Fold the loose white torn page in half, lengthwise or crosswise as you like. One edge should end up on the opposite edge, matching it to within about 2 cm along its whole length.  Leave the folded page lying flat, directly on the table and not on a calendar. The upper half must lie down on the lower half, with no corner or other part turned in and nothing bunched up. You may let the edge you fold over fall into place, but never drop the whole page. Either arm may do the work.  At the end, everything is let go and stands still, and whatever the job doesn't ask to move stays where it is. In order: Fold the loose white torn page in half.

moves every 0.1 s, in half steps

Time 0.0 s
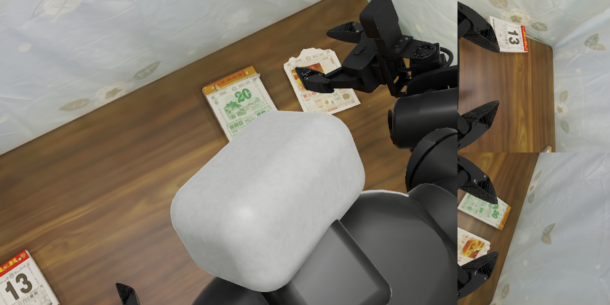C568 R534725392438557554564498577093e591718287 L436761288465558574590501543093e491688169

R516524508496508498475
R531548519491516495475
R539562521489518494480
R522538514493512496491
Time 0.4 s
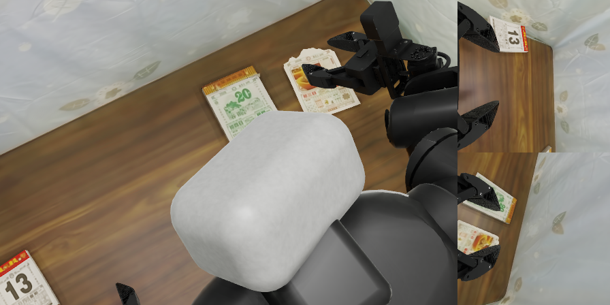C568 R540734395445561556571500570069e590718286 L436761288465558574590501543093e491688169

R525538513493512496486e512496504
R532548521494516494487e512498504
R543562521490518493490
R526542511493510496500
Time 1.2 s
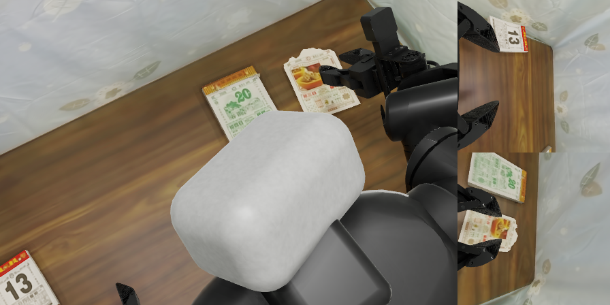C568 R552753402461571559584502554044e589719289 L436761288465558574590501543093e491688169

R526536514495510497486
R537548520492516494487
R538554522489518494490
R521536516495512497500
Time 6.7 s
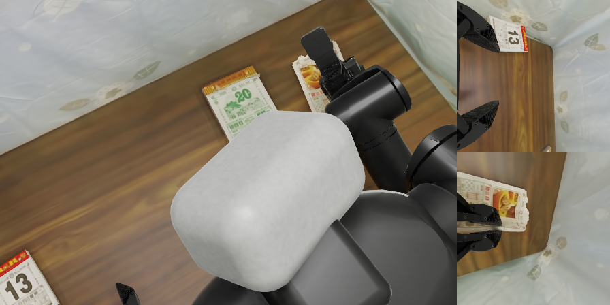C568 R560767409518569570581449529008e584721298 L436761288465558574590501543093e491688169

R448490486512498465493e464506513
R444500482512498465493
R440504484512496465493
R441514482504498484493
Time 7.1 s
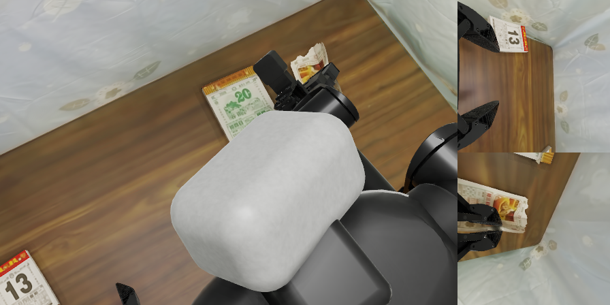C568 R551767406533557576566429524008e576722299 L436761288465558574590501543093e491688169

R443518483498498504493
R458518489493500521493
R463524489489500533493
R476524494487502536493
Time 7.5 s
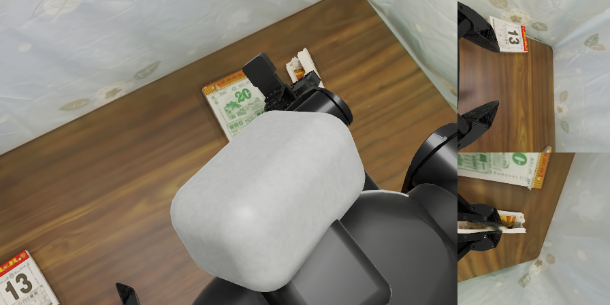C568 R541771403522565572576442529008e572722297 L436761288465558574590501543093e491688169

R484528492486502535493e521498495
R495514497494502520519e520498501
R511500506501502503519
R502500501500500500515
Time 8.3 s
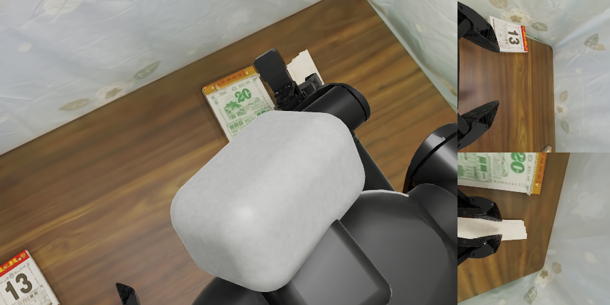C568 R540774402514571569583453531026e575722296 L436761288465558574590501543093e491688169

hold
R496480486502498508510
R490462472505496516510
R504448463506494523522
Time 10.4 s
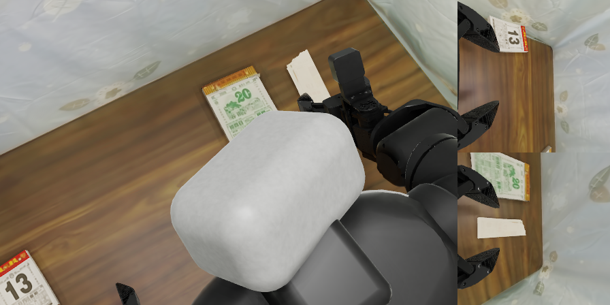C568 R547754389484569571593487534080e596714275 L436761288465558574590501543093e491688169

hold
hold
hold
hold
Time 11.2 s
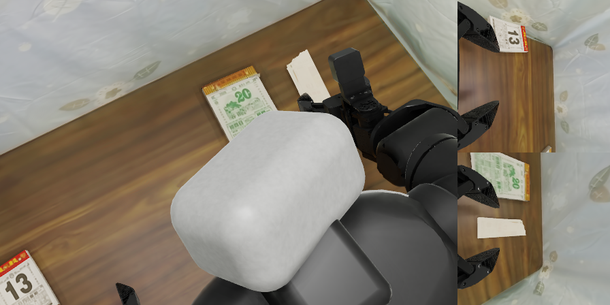C568 R547754389484569571593487534080e596714275 L436761288465558574590501543093e491688169

done
